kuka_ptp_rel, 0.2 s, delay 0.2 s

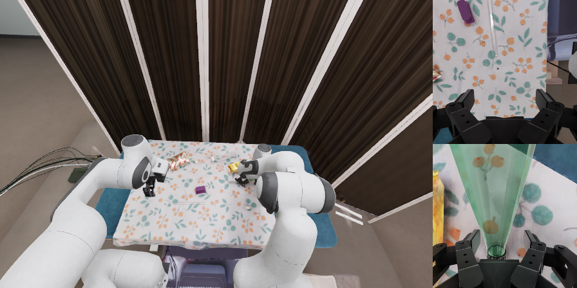R joints -9 25 6 -126 -6 151 18, 555 -271 38, 0 0 -100, -88 -48 0, 60. L joints 0 -40 0 -154 -1 114 46, 329 244 294, -1 -1 -100, -100 1 1, 85. Camera -41 -49 1077, 64 3 -77, 7 -100 3

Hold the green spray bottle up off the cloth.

R: PTP_REL {A1 -0.02, A2 -0.45, A3 0.07, A4 -0.11, A5 0.08, A6 -0.35, A7 -0.02}
R: GRIP(59.7)
